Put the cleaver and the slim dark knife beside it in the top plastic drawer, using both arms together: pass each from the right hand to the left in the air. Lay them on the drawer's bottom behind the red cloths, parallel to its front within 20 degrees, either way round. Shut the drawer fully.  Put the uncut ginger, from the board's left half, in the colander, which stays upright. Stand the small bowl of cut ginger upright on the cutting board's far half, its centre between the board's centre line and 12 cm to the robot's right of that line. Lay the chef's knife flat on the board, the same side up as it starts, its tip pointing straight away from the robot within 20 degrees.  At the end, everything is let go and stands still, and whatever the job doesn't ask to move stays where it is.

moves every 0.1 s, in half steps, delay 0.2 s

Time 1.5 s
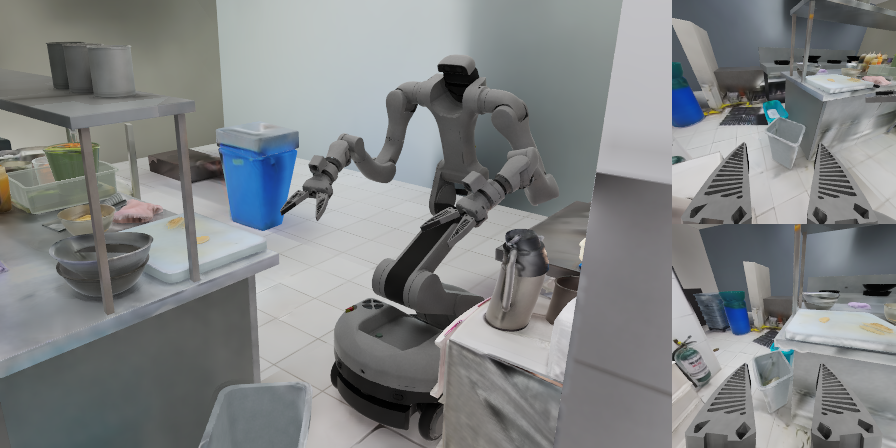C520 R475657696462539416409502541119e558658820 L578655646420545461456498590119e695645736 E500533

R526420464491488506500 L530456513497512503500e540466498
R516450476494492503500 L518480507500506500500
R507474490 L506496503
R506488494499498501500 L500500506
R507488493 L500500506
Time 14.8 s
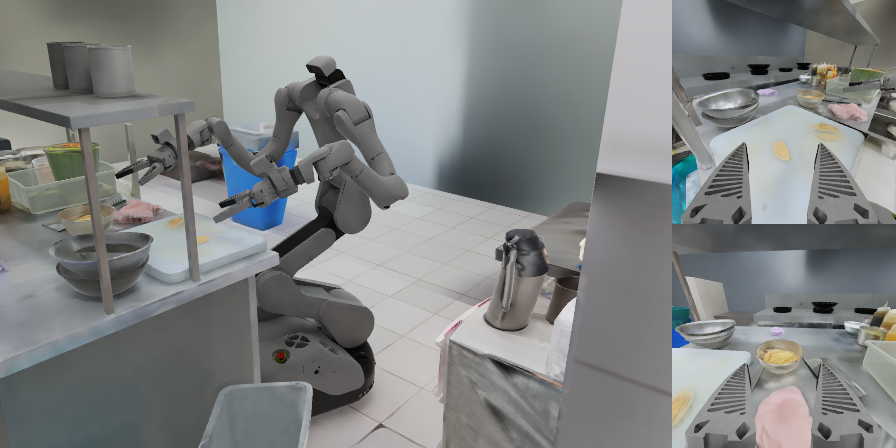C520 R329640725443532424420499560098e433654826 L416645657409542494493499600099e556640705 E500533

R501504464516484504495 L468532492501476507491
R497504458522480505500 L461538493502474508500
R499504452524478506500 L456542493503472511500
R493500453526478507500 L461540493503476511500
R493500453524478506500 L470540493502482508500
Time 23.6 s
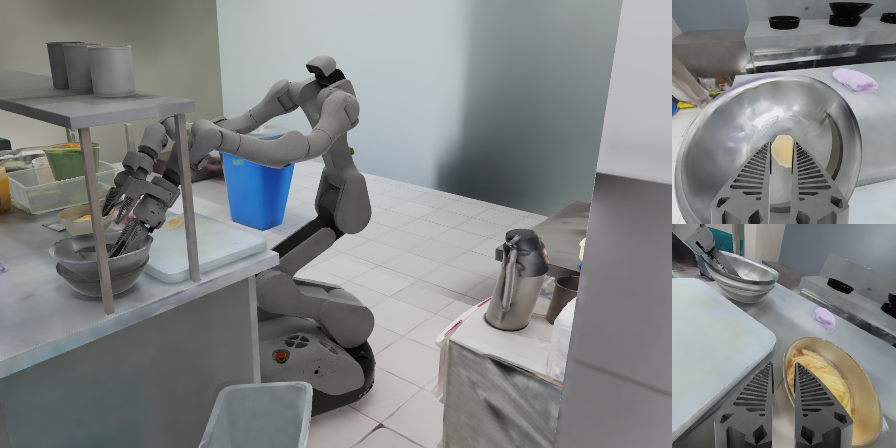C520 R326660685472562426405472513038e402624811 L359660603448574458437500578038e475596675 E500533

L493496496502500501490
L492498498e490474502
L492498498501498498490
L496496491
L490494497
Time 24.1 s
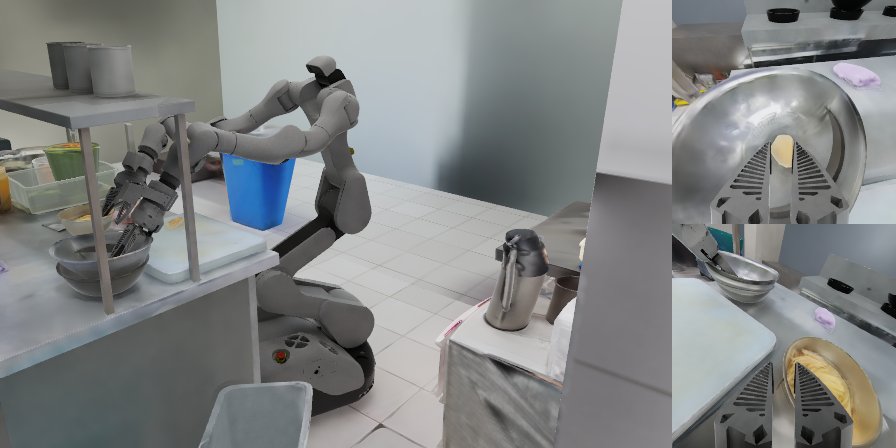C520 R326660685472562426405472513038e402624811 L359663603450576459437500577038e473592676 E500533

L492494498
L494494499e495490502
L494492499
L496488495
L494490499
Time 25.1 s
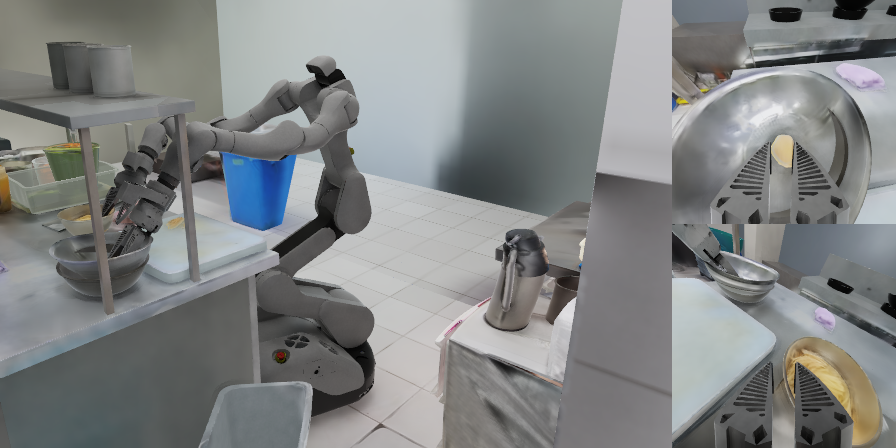C520 R326660685472562426405472513038e402624811 L358662602449576459436500577038e472589676 E500533

hold
R500502500500502500461 L500500500501500498518e495490502
R500502500500502500461 L500502500501500498518e495490502
R503502499498500499483 L499498497500500500516
hold
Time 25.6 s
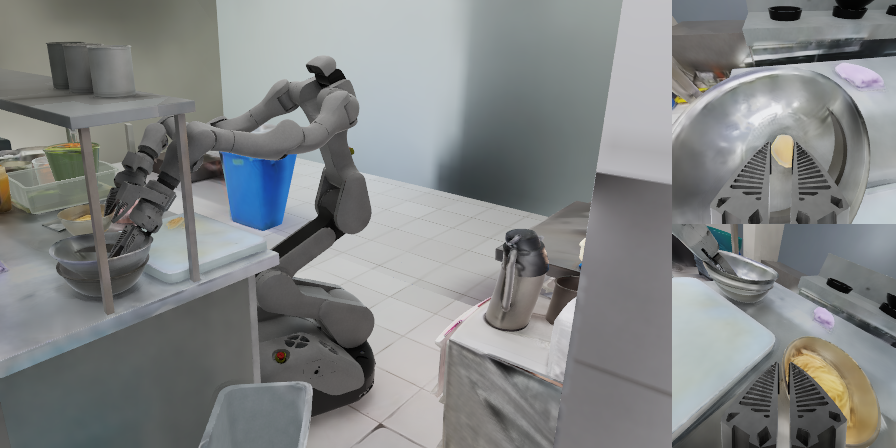C520 R326660685471562427405472513003e402624811 L357662603450576459436500577051e471588676 E500533

hold
hold
hold
hold
hold
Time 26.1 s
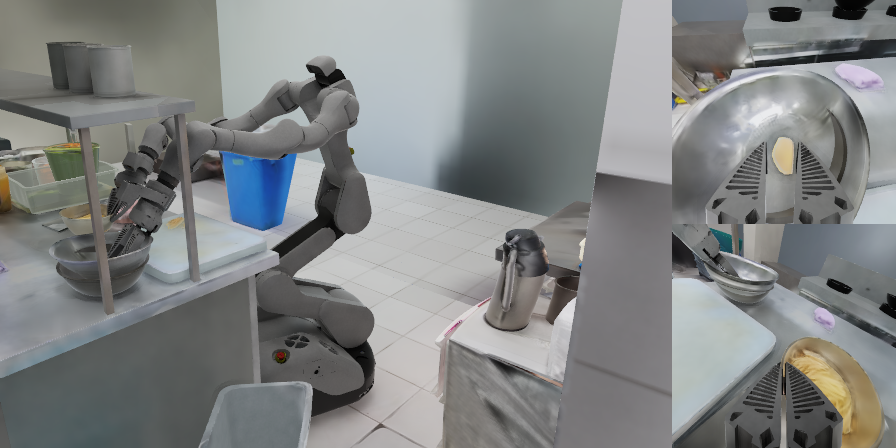C520 R326660685472561426405472513003e402624811 L358662602450576459436499577053e472589676 E500533

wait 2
R504490497 L500488500496500503500
R508480498 L502478501494502506500
R515464492 L508472506495504509500
R521448486 L514464508492504511500
R529442479500498500497 L517458511489504512500
R535444478 L521462516489506512500
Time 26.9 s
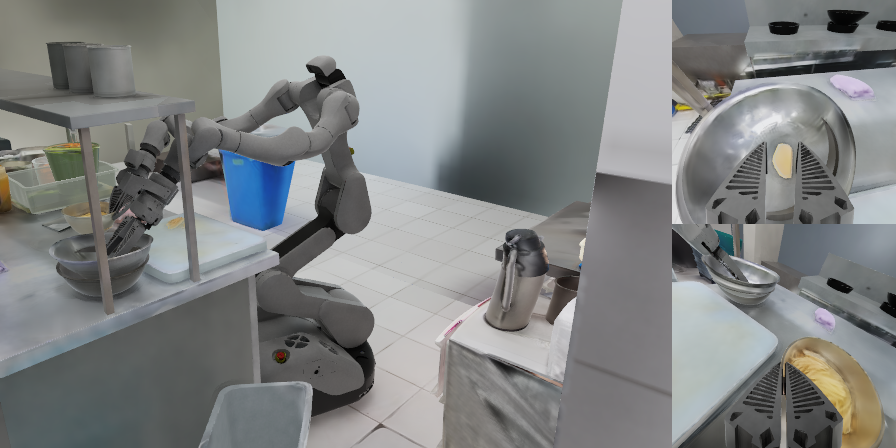C520 R329656685472562427405473514003e402623810 L357652602443569456438499578053e480596674 E500533

R545452474499496502497 L527464521490508515500e575544488
R552462471499494502497 L532466524488508514500e584538488
R554474472 L540472519489506512500
R553482472499494502497 L539480525492508511500
R556492471500494500497 L540490531492510511500
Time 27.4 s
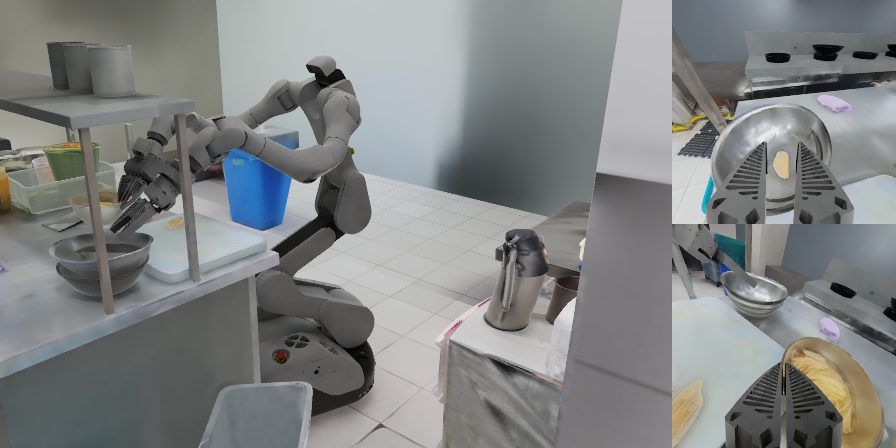C520 R341647679474562426404472511003e403622806 L364638608430554453443498582053e500608671 E500533

R557498474500494500497 L540494535492510511500
R558498472 L540498535493510510500
R555498473500496500497 L539500537494510508500e578510507
R555500473500494500497 L539502537495510509500
R554498475500494500497 L540504535495510509500
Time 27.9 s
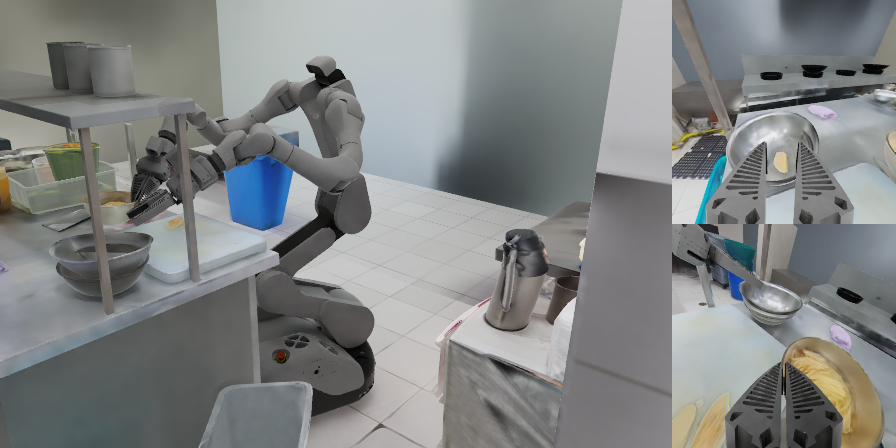C520 R354646673477562425404473507003e406623803 L373631615421541455450498587053e519614673 E500533

R560498473500494500497 L546514541496510503500
R569498469500494500497 L554520543499510497500
R545500479 L533520531502506496500
R543500480499496502497 L538526531503506490500
R549502476 L554518538505508487500
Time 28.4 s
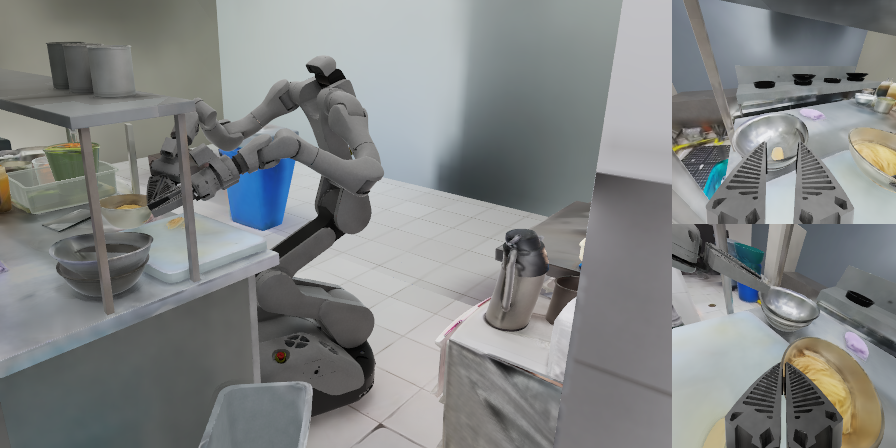C520 R367646667480562424404473503003e410624799 L384631622417538460456499590053e534614676 E500533

R544502481500496500497 L543520530504506488500
R536506483e506500494 L543532530505506487500
R537512481502496501497 L556530535509506482500
R534508482 L558536535509506480500
R526506485 L559534529506506480500
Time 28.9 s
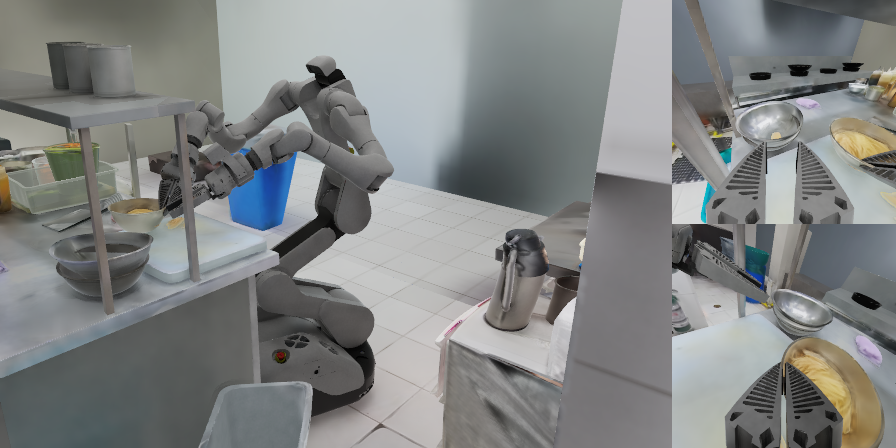C520 R377649663482562424404473501003e413626797 L395634628419548465460499592053e541611677 E500533

R524514488 L565534532508506481500e538456505
R522518489 L566536533509506480500e540448505
R516514491 L568542525506506480500
R510508494 L572538522506506485500
R507506495 L565538523504506488500e542488520
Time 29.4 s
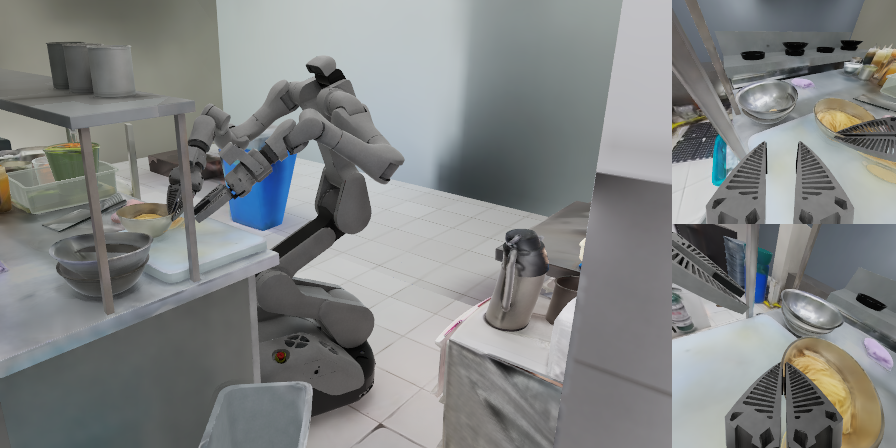C520 R383652660482562424404473500003e416627795 L412640635426562473465499594053e550605680 E500533

R505504496 L567538520503506490500e549490526
R504502497 L571542520503508490500
R504502497 L565540519504506493500
Re490498506 L565538519503506495500
Re490498506 L568534516502508496500e563482543
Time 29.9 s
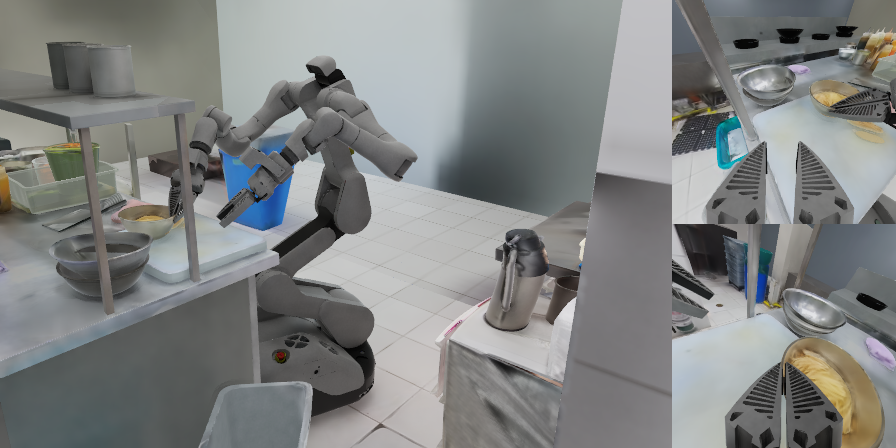C520 R383652660482562424404473500003e417627795 L426645638428565477469499595053e560604685 E500533

L566536517502506496500e564468541
L542538515503504495500
L534530513503504495500
L535516507
L535516507501504498500e531472523
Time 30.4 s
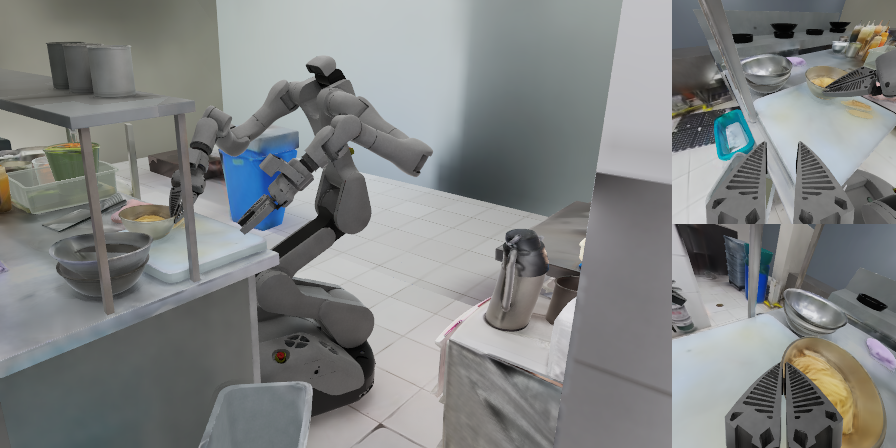C520 R383652659482562424404473500003e416627795 L440650640428566481474499597053e572601694 E500533

L528514506e528466519
L527520505
Re489496508 L520514506
Re486496509 L513508505
R495498502 L512504502498502499500e510482507
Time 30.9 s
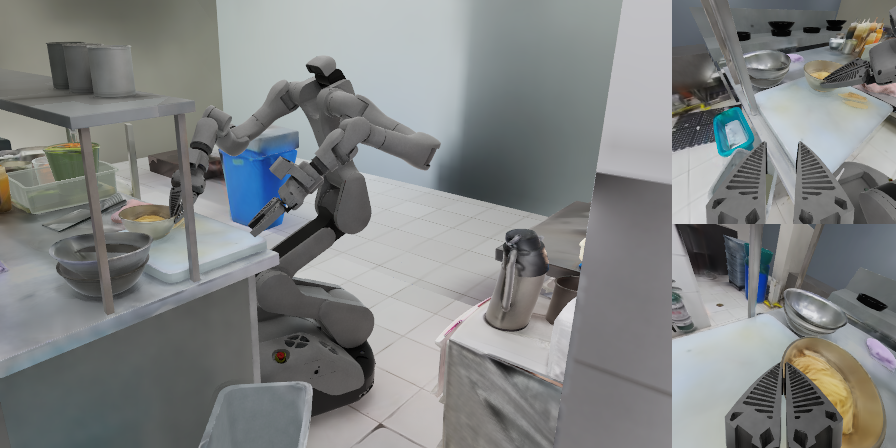C520 R384652659482562424404473500003e416627795 L445652641428567483476499597053e576597697 E500533

R497500501 L511504501e511478506
L512510504
L512508504
L512504504501502498500
L507502504
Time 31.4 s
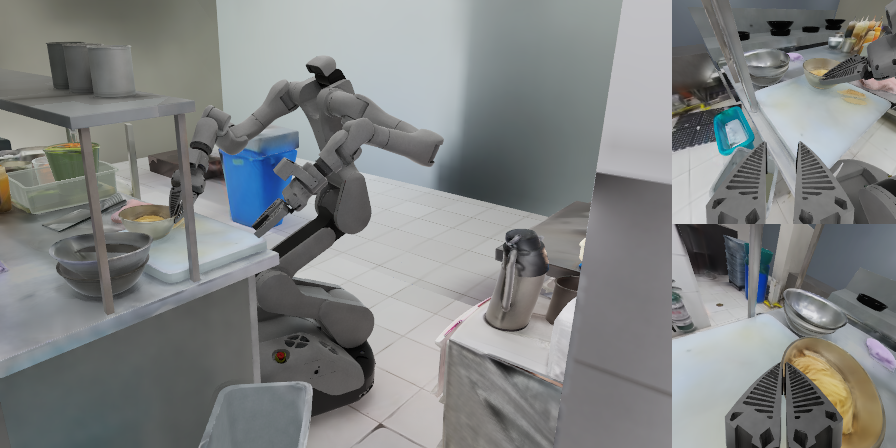C520 R383652659482562424404472500003e415626796 L447653641428567483476499597053e578596699 E500533

Re492498507 L503502499
Re492498507
hold
hold
hold
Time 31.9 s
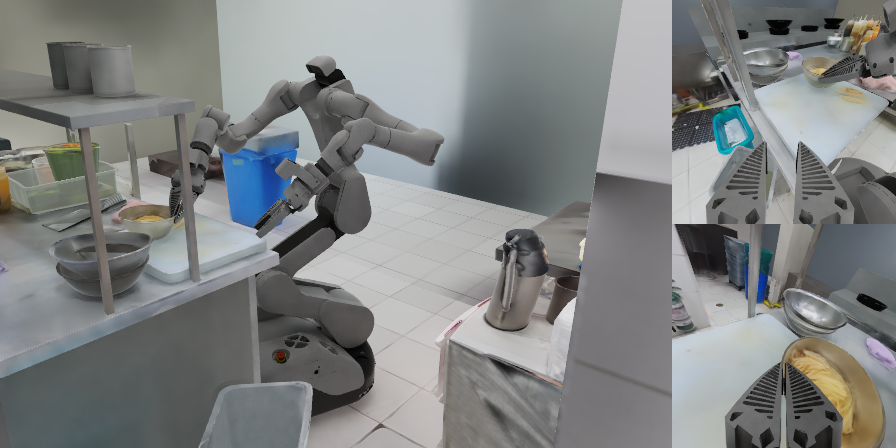C520 R383652660482562424404472500003e414626796 L448653642428567484477499597053e579595700 E500533

R500500500498500499540 L513504498500498500482
R500500500498500499540 L524508497499496497482
R502500501500500500540 L547516500500494496492
R503498499500500500525 L565522501499492493500
R503498499500500500515 L548520503501494494500
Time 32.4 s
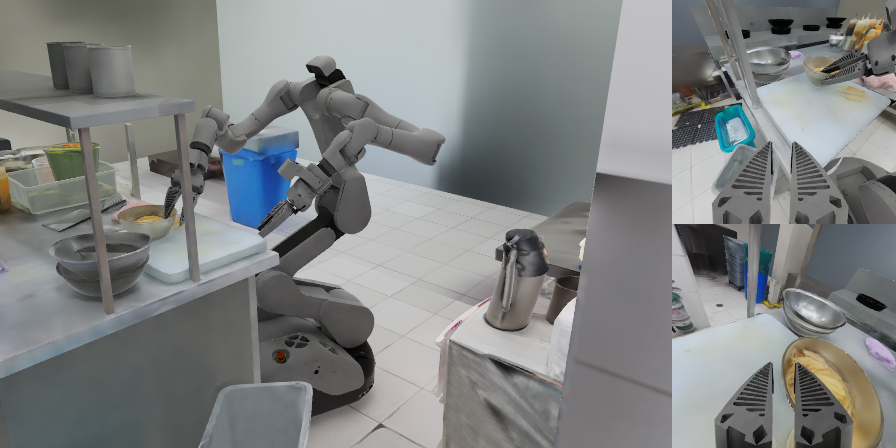C520 R383652660482562424404472500048e413625797 L453654641429568481475500597034e581595703 E500533

R503492506500500500505e486494509 L550520504503494495500
R504484514e483492511 L563520502501494494500
R492476516 L572526502501492494500
R495472522497502501500 L572524502501490494500
R496468529496504500500 L572522500499490493500e526480545
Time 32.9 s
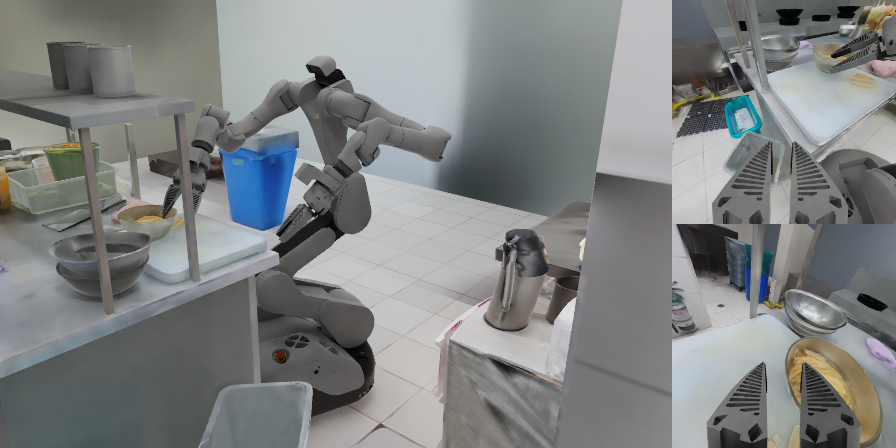C520 R384649662482562423404473500062e412626799 L470659641434572477468502595034e588594713 E500533

R499478531496504500500 L567522502499492493500e523478542
R499484531494506499500 L569524503502492492500
R493488535492510498500e503528529 L570522501501492494500
R496496529492508498500e499524527 L556518500500492496500
R484498530489510499500 L558518501501492494500
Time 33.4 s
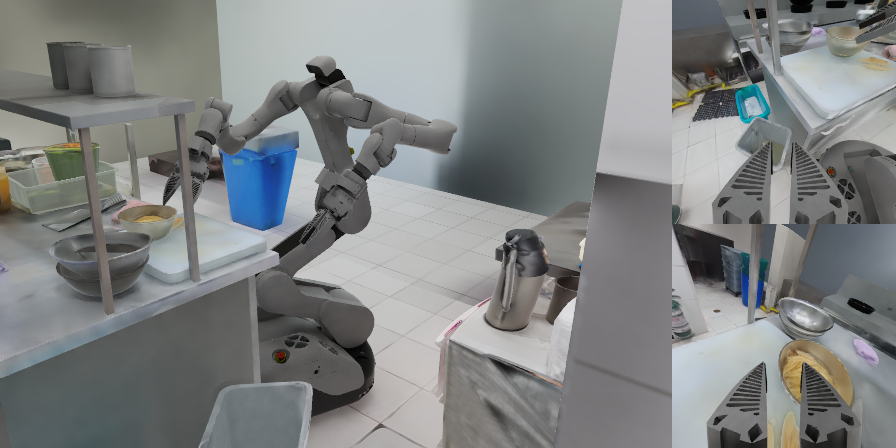C520 R385643668479557421404473506062e412630802 L485664640440575472462504592034e593590722 E500533

R484500530487514500500 L566520499499492493500
R489506526488512498500 L561518501501492494500
R489510526486512497500e521542541 L560518502501492494500
R480508530483516498500e524546549 L567520502499492493500
R480510530483516498500 L567520502501492494500
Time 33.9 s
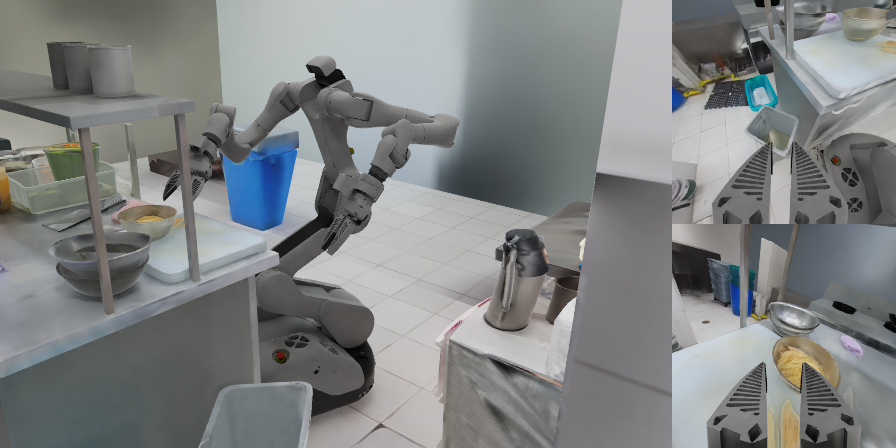C520 R380642676469547417405475521062e418640811 L502668639447578468455506589034e596587732 E500533

R484512530484516496500 L567522502501492494500
R481510531483518498500 L572522500501490494500e504496539
R481510531481516497500e533538554 L572522500501490494500e504498539
R481512531481516497500e532534555 L571522499500490496500
R480514533483516498500 L572522502501490494500
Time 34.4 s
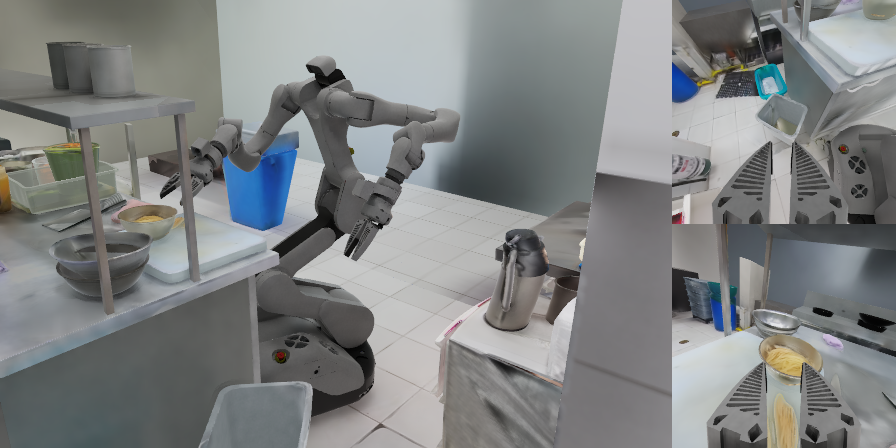C520 R376642683458533416409482538062e427650823 L519673639453581464449509586034e597584741 E500533

R484512530483516498500 L574522501499490493500
R483512532483516498500 L572522500499492493500
R486512531483516498500 L572520500501490494500
R485512533484516496500 L572520500501490494500
R484512534486514497500 L572522502501490494500
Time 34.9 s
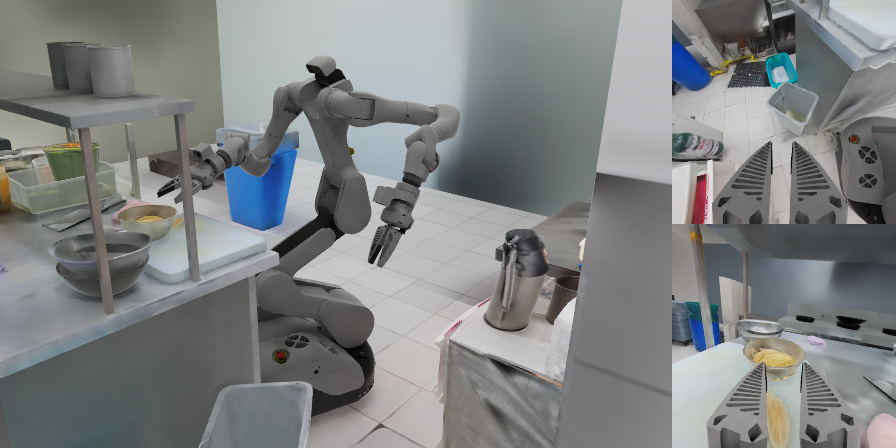C520 R371643690447522418415489552062e435656832 L536678638461583460444512582034e598582747 E500533

R478510538489514499500 L572522500501490494500
R475508539490512497500 L572520500499492493500
R470506543495508497500 L572520500499492493500e499508520
R465508549501506498500 L572520502501490494500e498512517
R467510550504504497500 L566522499500490496500
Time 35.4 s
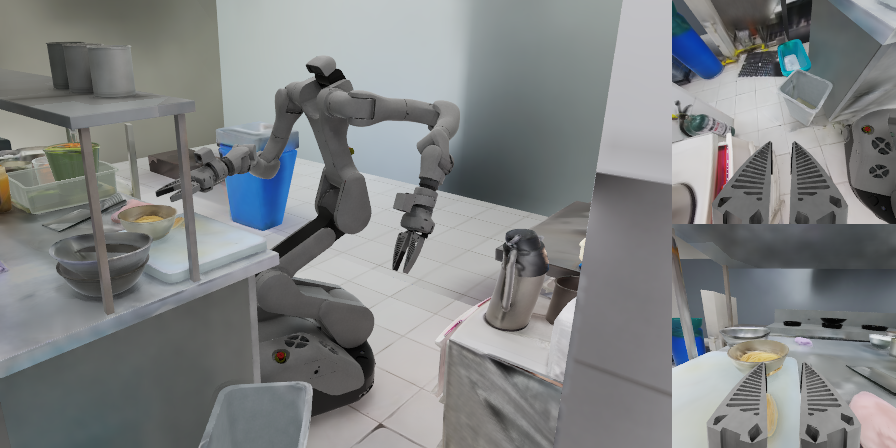C520 R366645699439515422421496561062e441659840 L555683638469585457439517577034e597581751 E500533

R465512554509500496500 L566522499500490496500
R463514557514496496500 L568520500500490496500
R462512559514496499500 L571520499499492493500
R477510535509498500500e492496516 L541512499500494496500
R477510535510498498500e489494512 L540512501499494497500
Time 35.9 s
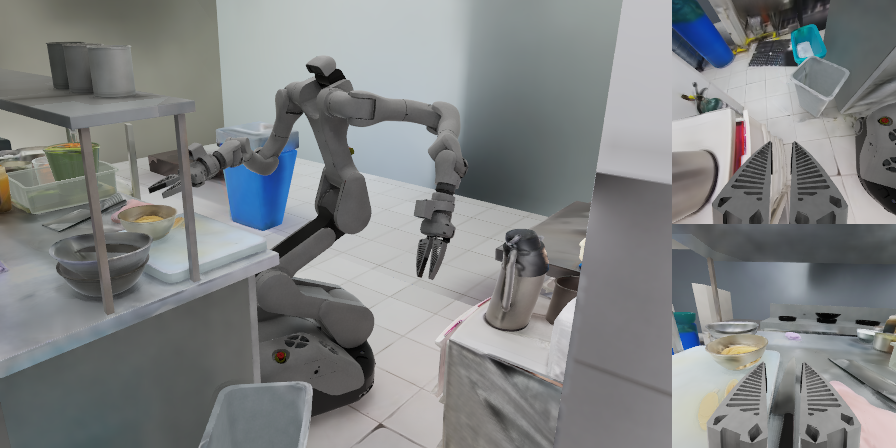C520 R356646713440522423421494561062e438658847 L572688637478586455433520572034e597583754 E500533

R467510550512496495500 L559518500500492496500
R459510560515496497500 L569520498501490494500
R457508559517496498500 L560518498500492496500e499516502
R457504559514496499500 L553516499500494496500e499516502
R455504560514496499500 L547516498499494497500
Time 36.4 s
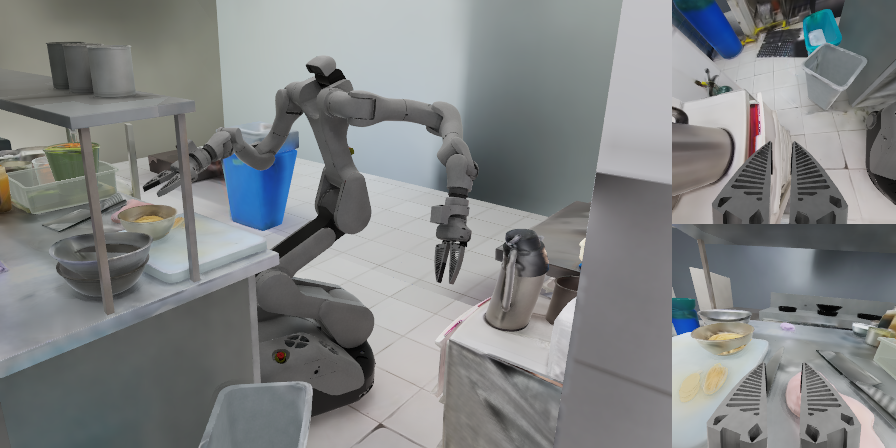C520 R348649725443533425419491557062e431654854 L587692637485587454430523568034e597583754 E500533

R456508561515496497500 L535512498499494497500
R451508562517496498500 L522510501
R451506562517496498500 L519508499501496498500
R450504564515496497500 L510506498
R450504564514496499500 L503504499
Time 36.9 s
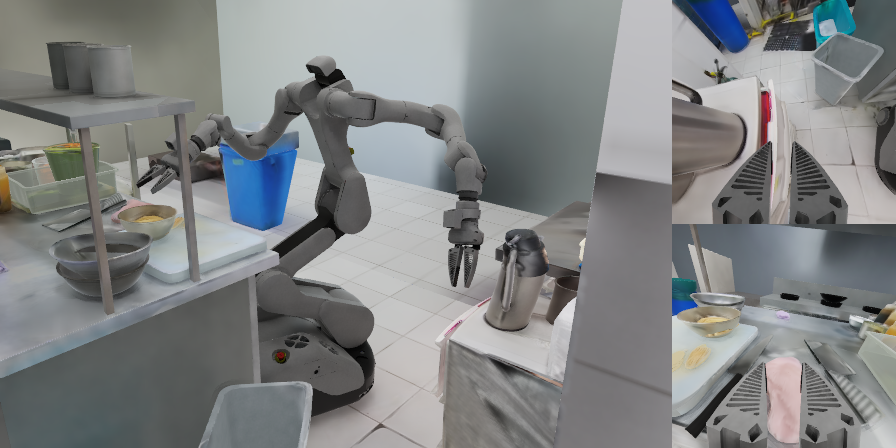C520 R337650741448545427415486551062e420645862 L596695637489588453428525565034e597585754 E500533

R449506566514498499500
R450504564515498497500
R450502564515498497500e463436544
R447500565514498499500e467432546
R444498568516498500500
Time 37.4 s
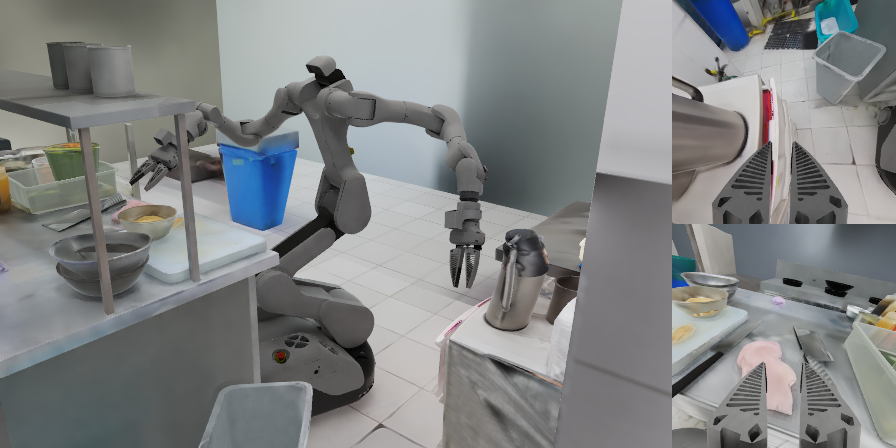C520 R326653756453556432413483546062e412634871 L596695637489588453428525564034e597585754 E500533

R447498565514496499500
R448492559512498499500
R462492541508500502500
R470492531506500501500
R474498532507498499500
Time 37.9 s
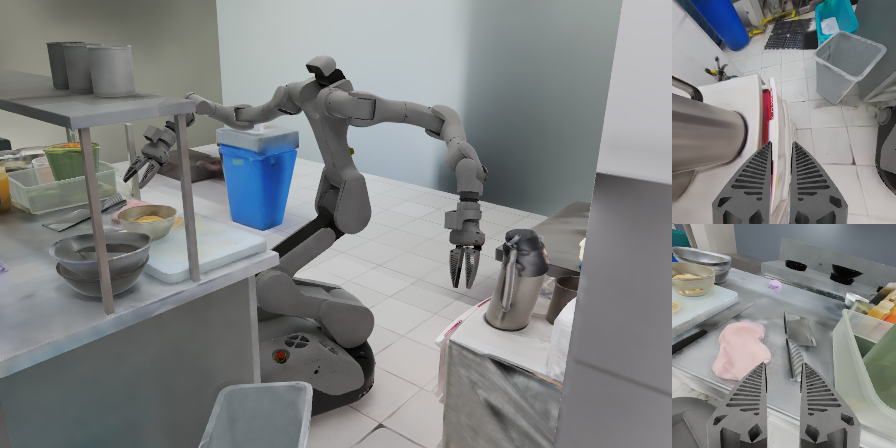C520 R318654768456563436411480542062e407623878 L596695637489588453428525564034e597585754 E500533

R471492530506500501500
R473490524504500500500
R481494519
R483492516504500502500
R487496511
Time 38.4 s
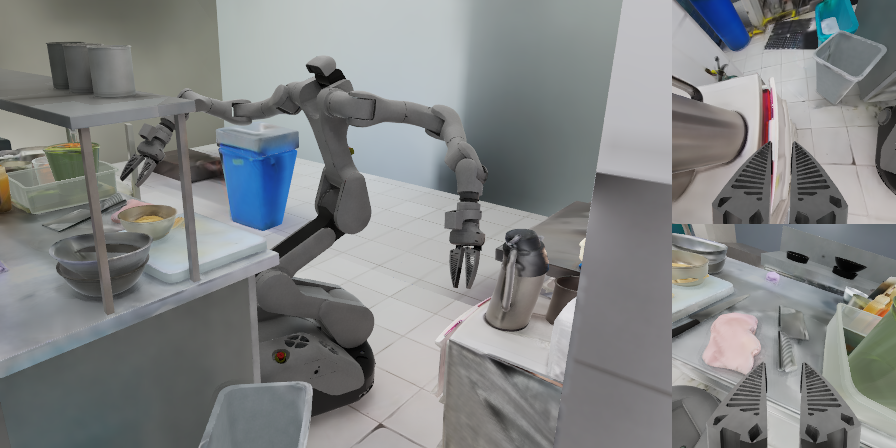C520 R313655774458567439410480539062e405618879 L596695637489588453428525564034e597585754 E500533

R487494511
R489498512503500499500
R489498512
R487494511
R487496511502500501500
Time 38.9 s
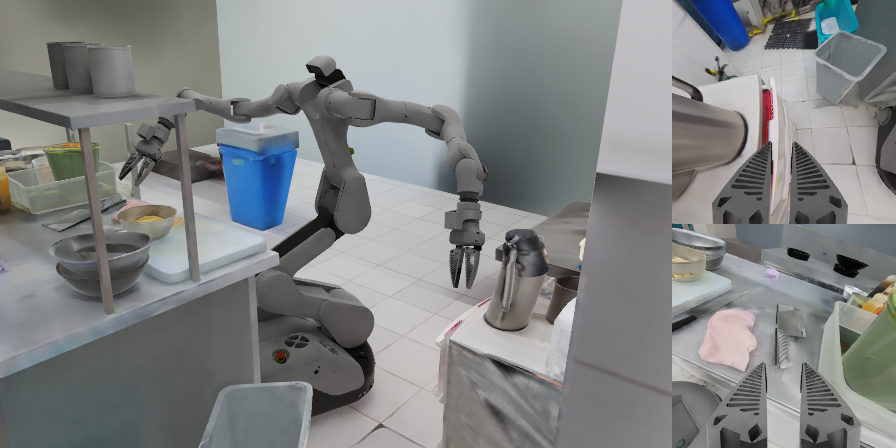C520 R312655777459569440410479538062e405616879 L596695637489588453428525564034e597585754 E500533

R492498507
R494492503
R495494502
R495496502
R496496503
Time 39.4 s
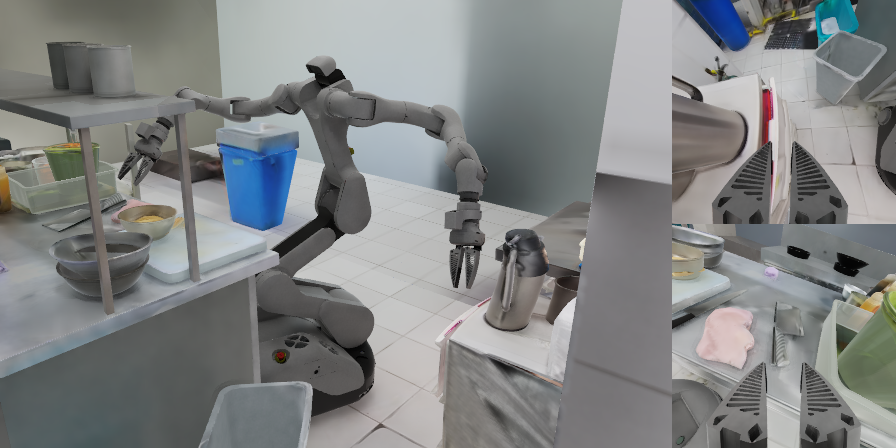C520 R311655778459569441410479538062e404616879 L596695637489588453428525564034e597586754 E500533

R496498503
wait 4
R494510499501498498481 L505510491498500499500
R489524499500496496481 L507518483497500496500
R485540494500496491493 L507534470497500496500
R479552493501494489500 L508546459496500495500
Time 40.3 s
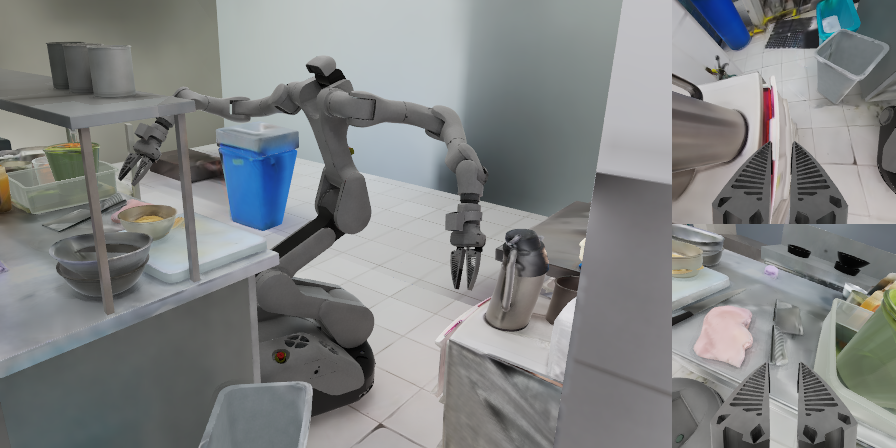C520 R309657778460570441409480537042e403616878 L597697635491588453428527564034e597588752 E500533

R479548489500494491500 L507552456496502495500
R480542487499496493500 L506554458497502496500
R488528489 L503540470
R496512491 L497524480
R500506491 L498512490
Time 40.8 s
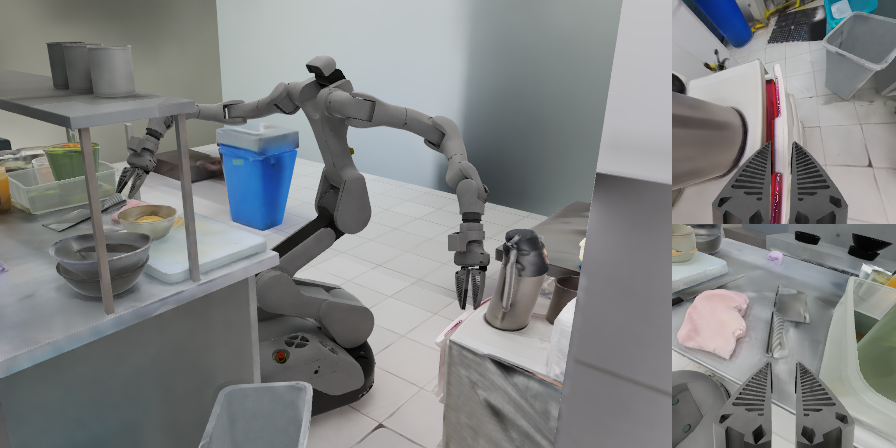C520 R305670777468573440407486533042e401618872 L600711627494587451429531563034e596595744 E500533

R500506491 L498504495
R498504483 L497500496
R494500477
R493500471
R492498468
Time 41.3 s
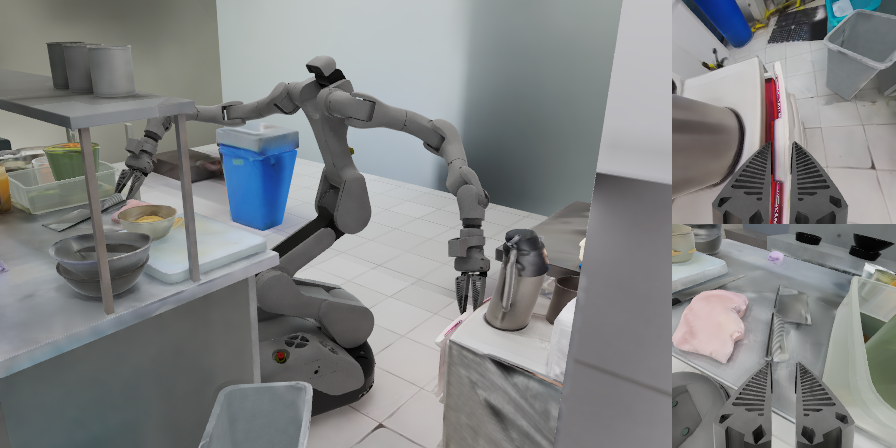C520 R304671774468573440406486533042e399619868 L600712626494587451429531563034e596597742 E500533

R491498466499498497500
R489498465
R488494459497496496500
R489496456498494495500
R488492455497494494500
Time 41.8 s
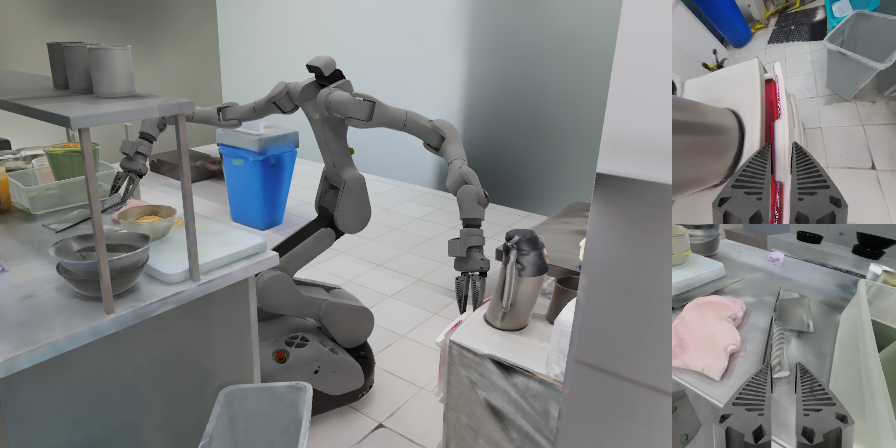C520 R302671767471574440406488531042e397619863 L600712626494587451429531563034e596597742 E500533

R500500500500500500500 B500500500
R500500500500500500500
R509528509504498493500
R501510494
R504502505
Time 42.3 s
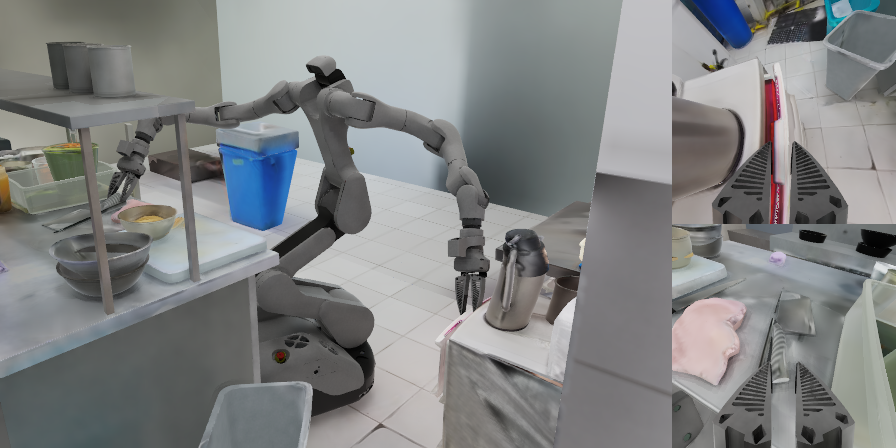C520 R301672767473575439405491530042e395618860 L600712625494587451429531564034e596597742 E500533

R506502506
R506504501
R506504497
R506504497
R506504497
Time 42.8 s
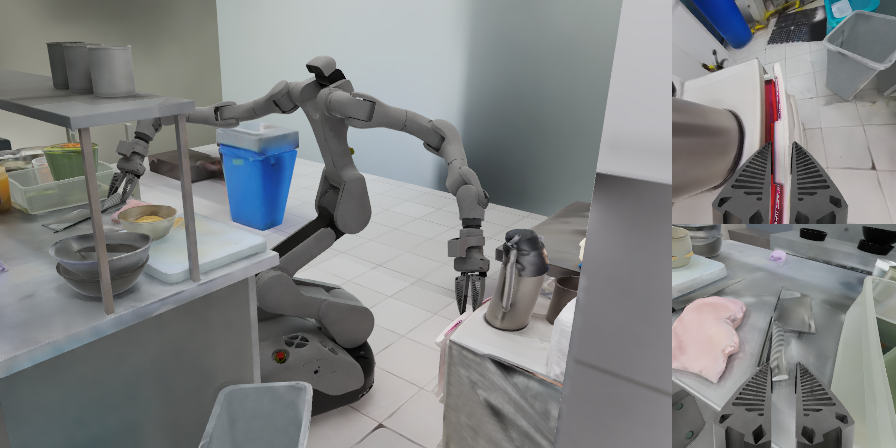C520 R301672768473575439405490530042e395618860 L600712625494587451429531564034e596597742 E500533

R504504497
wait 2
R503500499501504503500
R503498499502506505500
R503500504503508506500
R503500504503510506500
